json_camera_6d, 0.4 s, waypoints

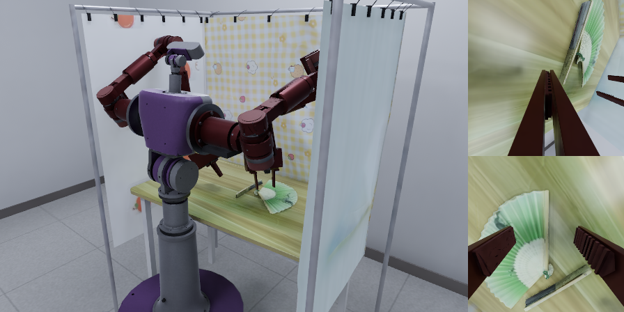R 138 129 1526, 9 99 12, -97 11 -22, 70. L -69 87 1686, 56 83 8, 76 -47 -45, 0. Camera 741, 0 -94 -34
{"right": {"position": [0.138, 0.129, 1.526], "rotation": [0.233, 0.099, -0.967, -0.968, 0.114, -0.222], "gripper": 0.070}, "left": {"position": [-0.069, 0.087, 1.686], "rotation": [0.339, -0.312, 0.887, 0.759, -0.467, -0.454], "gripper": 0.000}}

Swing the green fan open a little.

{"right": {"position": [0.138, 0.141, 1.528], "rotation": [0.235, 0.098, -0.967, -0.968, 0.114, -0.224], "gripper": 0.070}, "left": {"position": [-0.069, 0.087, 1.686], "rotation": [0.340, -0.313, 0.887, 0.758, -0.467, -0.455], "gripper": 0.000}}
